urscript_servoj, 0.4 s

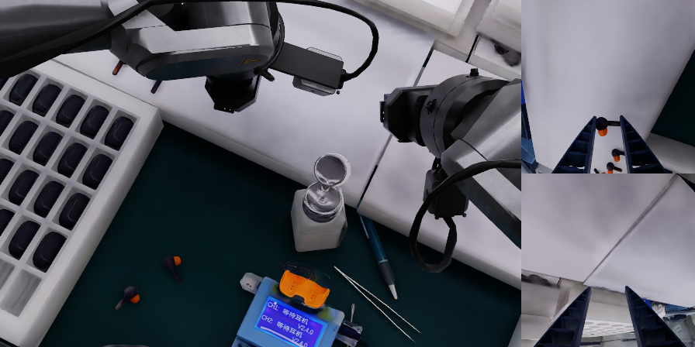R joints -83 -41 89 -76 112 -38 -53, 542 -30 114, 44 29 -85, -52 86 3, 44. L joints -72 43 -69 -78 -117 -73 -66, 490 171 95, 25 6 -97, -94 -21 -25, 29. Camera 146 -20 861, 29 14 -95, 43 -90 0
servoj([-1.4409, -0.7191, 1.5495, -1.3244, 1.9543, -0.6694, -0.9261]) # right
rq_move(144) # right
servoj([-1.2545, 0.7493, -1.2038, -1.3572, -2.0401, -1.2677, -1.1565]) # left
rq_move(181) # left

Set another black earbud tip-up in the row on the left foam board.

rq_move(142) # right
servoj([-1.3812, 0.5584, -1.4251, -1.0913, -1.9812, -1.4894, -0.9748]) # left
rq_move(207) # left
